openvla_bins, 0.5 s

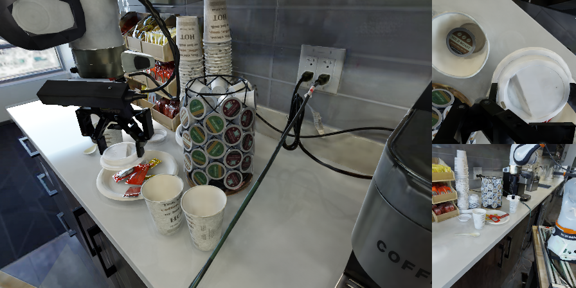R -200 19 540, 0 86 51, -99 -6 10, 79. Camera 456, -3 -86 -52

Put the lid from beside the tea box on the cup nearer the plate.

133 131 124 128 128 128 111
